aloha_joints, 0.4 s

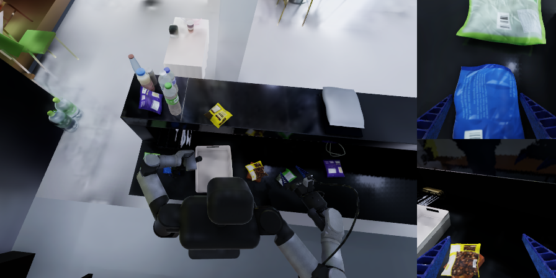R joints 76 -51 -51 -124 11 -42 -9, 237 -424 302, 90 35 -28, 35 -94 -3, 103. L joints -77 50 -98 -100 63 92 -78, 319 315 26, 1 63 -78, 100 -2 0, 102. Camera 54 54 1281, 36 -2 -93, -1 -100 1
[-1.340, 0.865, -1.717, -1.744, 1.103, 1.599, -1.361, 0.99, 1.326, -0.886, -0.884, -2.161, 0.192, -0.731, -0.156, 1.00]

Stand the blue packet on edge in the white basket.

[-1.323, 0.856, -1.724, -1.724, 1.089, 1.577, -1.359, 0.95, 1.326, -0.886, -0.884, -2.161, 0.192, -0.731, -0.156, 1.00]
